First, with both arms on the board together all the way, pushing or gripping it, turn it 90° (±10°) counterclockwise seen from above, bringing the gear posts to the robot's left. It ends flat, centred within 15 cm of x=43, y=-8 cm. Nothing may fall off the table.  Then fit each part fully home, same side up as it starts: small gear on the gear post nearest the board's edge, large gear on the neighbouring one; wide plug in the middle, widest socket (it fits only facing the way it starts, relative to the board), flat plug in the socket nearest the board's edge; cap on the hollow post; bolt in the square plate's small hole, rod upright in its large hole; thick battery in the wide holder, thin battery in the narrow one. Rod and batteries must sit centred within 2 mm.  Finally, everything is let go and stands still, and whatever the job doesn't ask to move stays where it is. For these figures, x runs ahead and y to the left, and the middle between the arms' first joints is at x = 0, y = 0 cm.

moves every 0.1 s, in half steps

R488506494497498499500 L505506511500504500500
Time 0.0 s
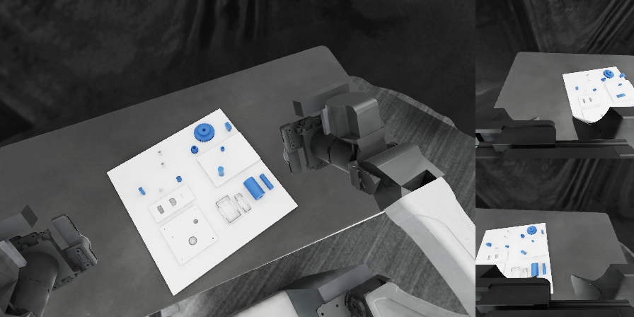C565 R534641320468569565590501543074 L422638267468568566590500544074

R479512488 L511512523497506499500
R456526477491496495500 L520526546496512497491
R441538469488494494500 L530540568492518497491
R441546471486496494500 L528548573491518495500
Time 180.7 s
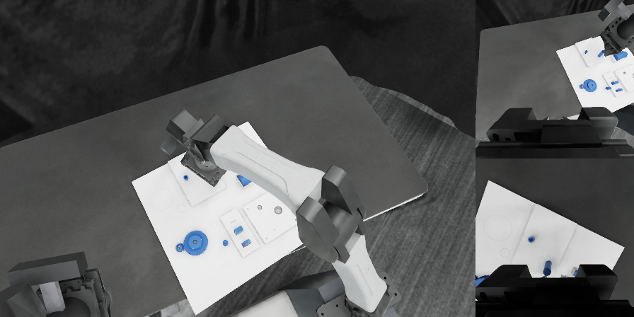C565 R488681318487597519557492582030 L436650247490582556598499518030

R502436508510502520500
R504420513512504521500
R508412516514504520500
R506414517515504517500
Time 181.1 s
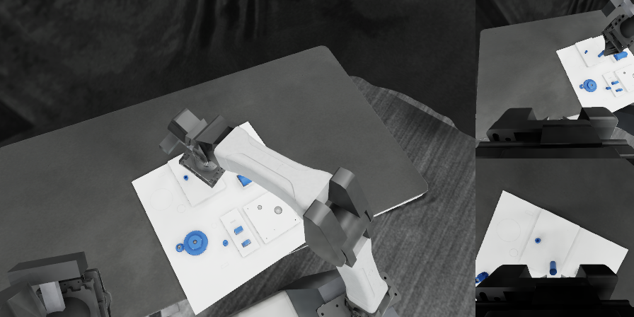C565 R485678317479596519557496582030 L436650247490582556598499518030

R501428515514504515500
R494442514511504513500
R477448511511504514500
R459448511512504516500
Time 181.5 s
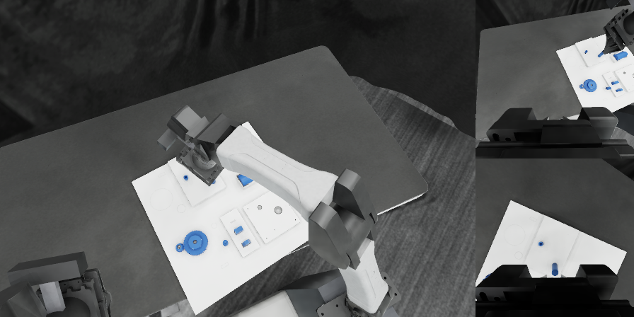C565 R483675317474595520558498581030 L436650247490582556598499518030

R442450513513506518500
R430454512514504520500
R448468512511504514500
R466486512508504507500
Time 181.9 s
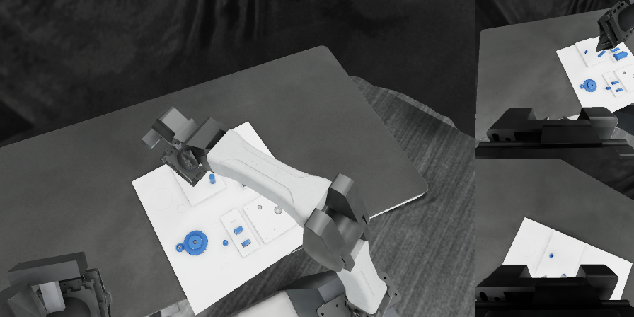C565 R473673316466591523558501581030 L436650247490582556598499518030

R477492516506504504500
R476490520507504505500
R479488517509504505500
R483486515509504505500
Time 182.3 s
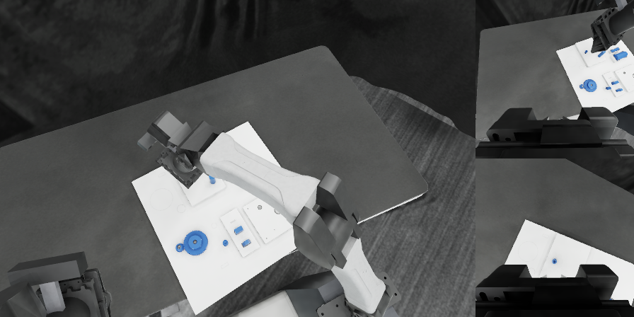C565 R469676316465591523559502581030 L436650247490582556598499518030

R485486516510504502500
R491488518510502502500
R493486519509502500500
R496486520509504500500
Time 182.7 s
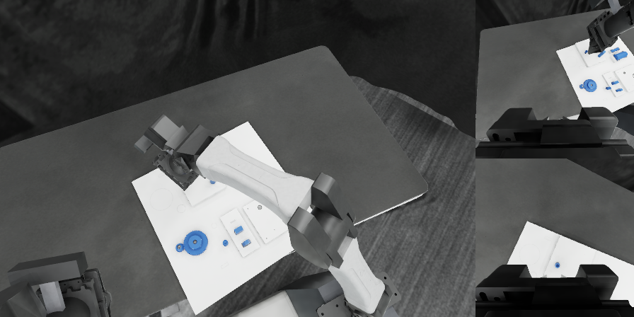C565 R467678316464591523559503581030 L436650247490582556598499518030

R496488520509504500500
R498484519509504500500
R500478518509502500500
R502476519509502500500
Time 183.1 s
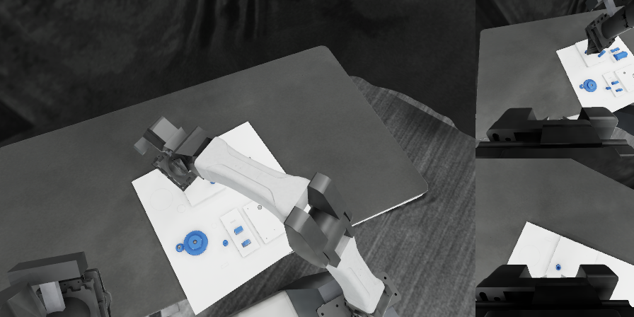C565 R466679316464590523559503581030 L436650247490582556598499518030

R504474518509502500500
R504474518509502500500
R504474518509502500500
R506476517509502500500
R507480514508502498500
R510486511505502497500
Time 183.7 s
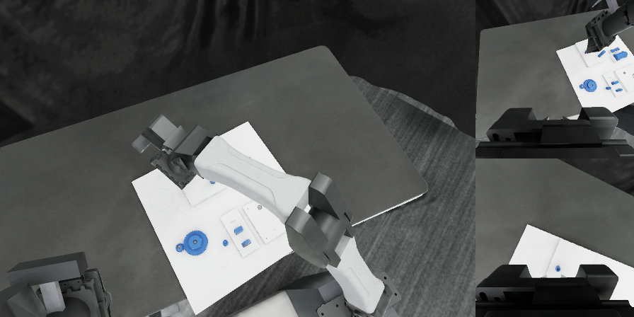C565 R465678317463590524559502581030 L436650247490582556598499518030

R509488509
R509490505
R509494500
R508494498
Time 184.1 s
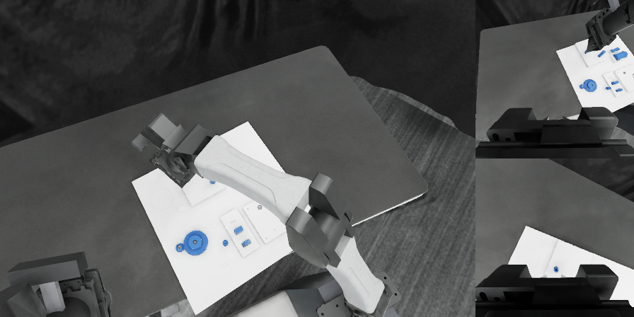C565 R465677318464589526560501580030 L436650247490582556598499518030

R507494497
R505494496
R503494496
R501494497
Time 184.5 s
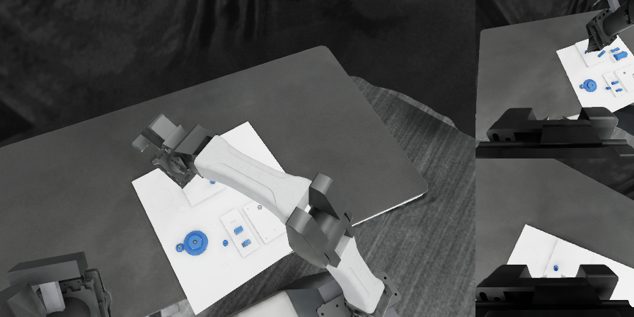C565 R466677318464590526559500581030 L436650247490582556598499518030

R502494499
R500494500
R500494500
R499494498
R499494498
R499496498
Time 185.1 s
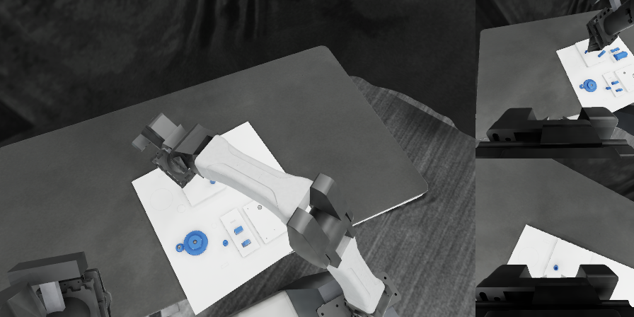C565 R466676318464590526559500581030 L436650247490582556598499518030

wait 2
R500504500
R500504500
R499510503
R497516504
R495528507
R493538508498500496500
R492544511
R491550513
R491556513
R489560514
R489566514
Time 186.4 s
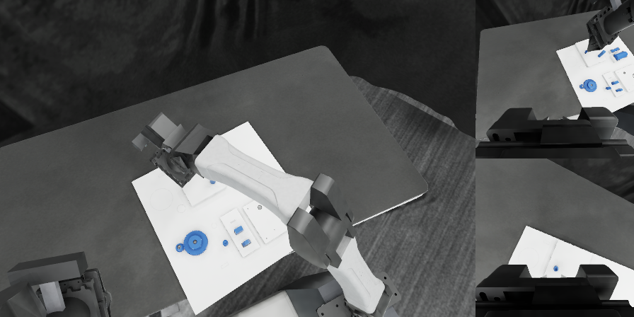C565 R465676318463589527559500581030 L436650247490582556598499518030

R493564512
R494566510
R497566508497500495500
R497564508497500493500
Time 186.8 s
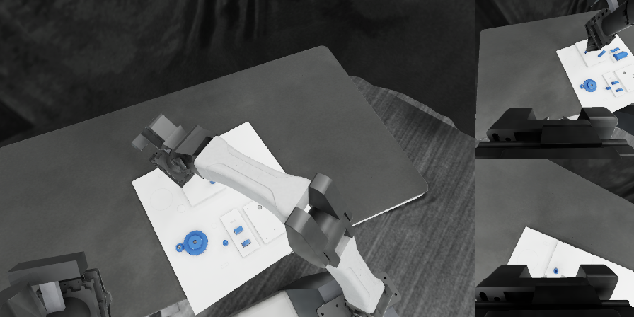C565 R465678319463589527559500581030 L436650247490582556598499518030

R499562507497500493500
R497558508497500495500
R497554508
R497554508
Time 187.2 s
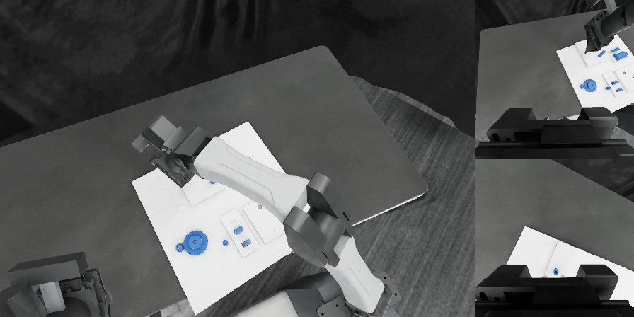C565 R464679319463589527559500581030 L436650247490582556598499518030

R498554505497500495500
R500550504497500493500
R504536503497500495500
R502514504499500498471
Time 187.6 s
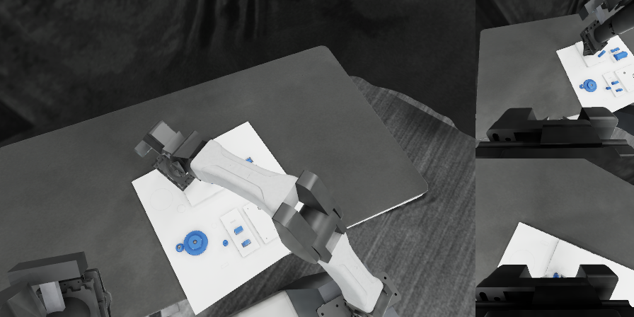C565 R465686319466591525559500581024 L436650247490582556598499518030

R500500500500500500500
R500500500500500500513
R499500498498500501521
R499500498498500501519
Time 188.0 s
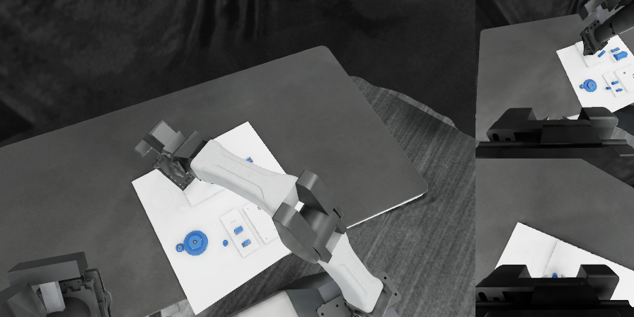C565 R465686320466591526559499581030 L436650247490582556598499518030

hold
hold
hold
hold
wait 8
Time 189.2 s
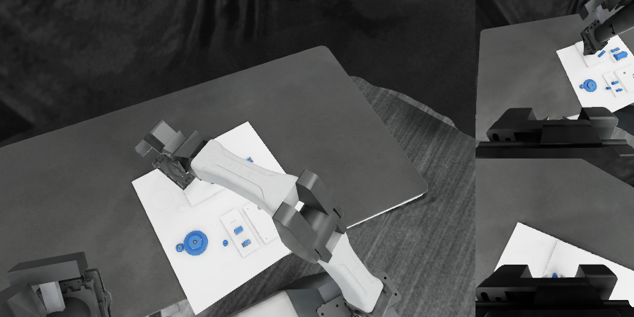C565 R465686320466591526559499581028 L436650247490582556598499518030

R499498498
R498496501
R498494501503500501496
R496492502
R496492502
R496492502
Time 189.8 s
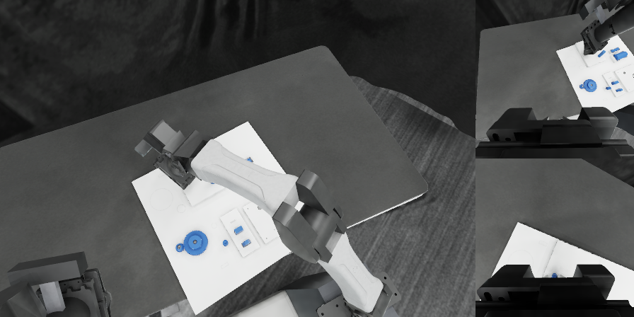C565 R465686320466591526559499581025 L436650247490582556598499518030

R496492502
R496492502
R496492502
R496492502
R496492502503500501476
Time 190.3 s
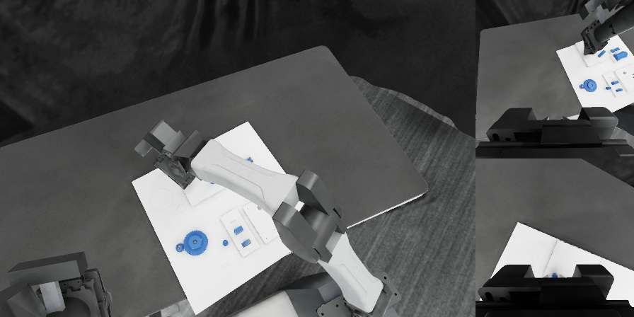C565 R465686320466591526559499581018 L436650247490582556598499518030

R496492502503500501476
R496492502501500502489
R499492503501500502492
R499492503503500501492
R498492501503500501492
R496492502
R499492503
R499494503
R499494503
R498494501
R498494501
R498494501
R499494503
R499494503
R499494503
R498494501
R498494501
R498494501
R499494503
R499494503
R498494501
R498496501
R498496501
R499496503
R499496503
R498496501
R498496501
R498496501
R499496503
R498496501
R498494501
R496494502
R497488504
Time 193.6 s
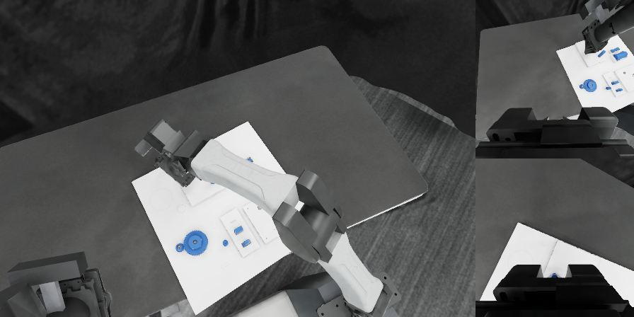C565 R465686320466590526559499581010 L436650247490582556598499518030

R495482504
R495476504
R495472503
R496468502
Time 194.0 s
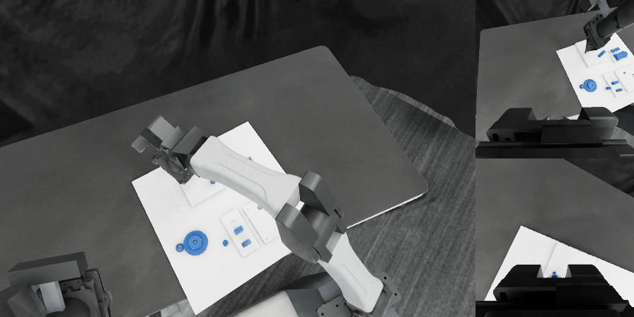C565 R463681321464589527559499581010 L436650247490582556598499518030

R500464500
R513464489495500494492
R523464482490500489492
R535464476489500486492
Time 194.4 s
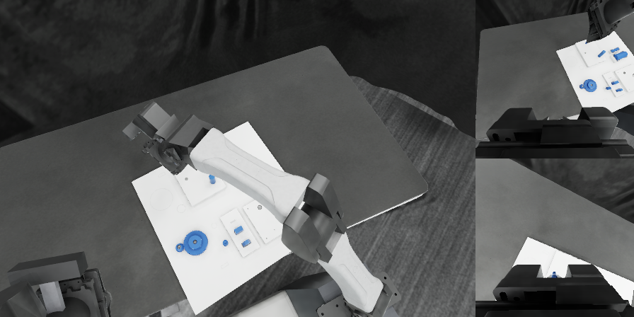C565 R460669323459586531559499581010 L436650247490582556598499518030

R545472469485500483492
R571492454479502475492
R593498444476504469492
R611506440474508468492
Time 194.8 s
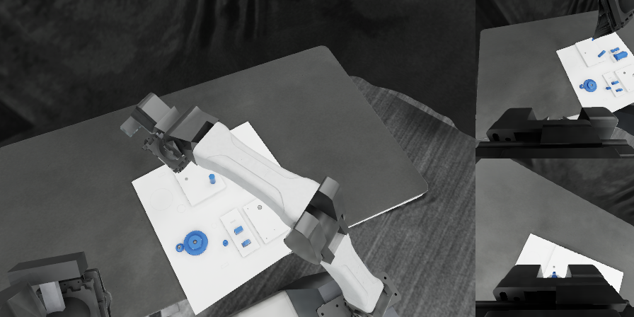C565 R465662320462588529559499581010 L436650247490582556598499518030

R621512442474510468492
R611524449474510470492
R608534452474510468492
R608540448474510468492
